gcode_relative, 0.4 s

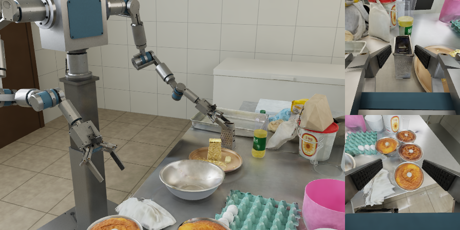R 628 -412 265, 74 -2 -67, -1 -100 1, 93. L 605 515 137, 84 11 -52, 12 -99 -1, 60. Base. Camera 1386 -1138 862, -54 77 -34, 82 58 0

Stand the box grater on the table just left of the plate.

T2 G91 G1 X0.2 Y-1.2 Z6.5 A-0.1 B-0.4 C0.0 S93.4
